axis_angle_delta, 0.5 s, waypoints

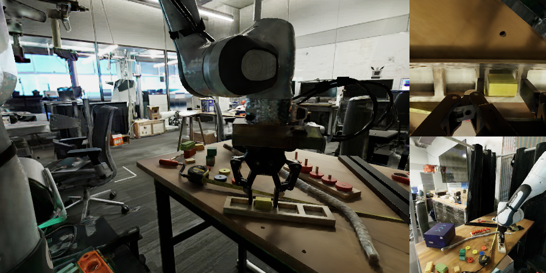R 425 -58 26, 0 0 -100, -59 81 0, 42. Camera 62 -300 259, 63 75 -21, 76 -65 -2

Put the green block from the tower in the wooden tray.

position: 5.7 14.0 5.5; rotation: -0.01 0.04 1.00 3.7; gripper: 5.0
